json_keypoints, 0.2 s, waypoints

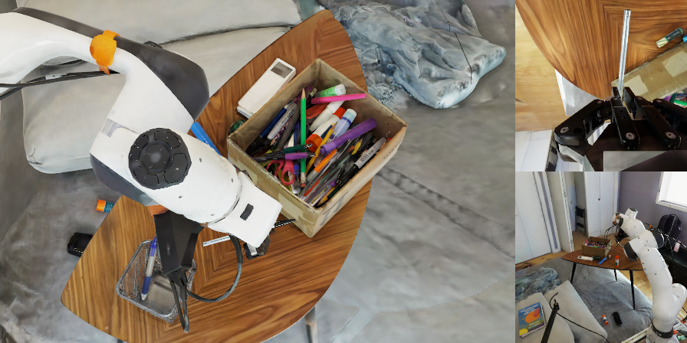R 761 -155 126, 36 13 -92, -15 99 8, 9. Camera 726 -559 1106, 3 45 -89, 100 -6 0
{"arm": {"points": [718.3, -169.9, 236.9, 763.5, -168.9, 124.8, 759.3, -140.4, 127.1]}}

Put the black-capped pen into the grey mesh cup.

{"arm": {"points": [666.7, -177.8, 281.4, 725.0, -150.9, 179.5, 718.3, -132.2, 182.6]}}
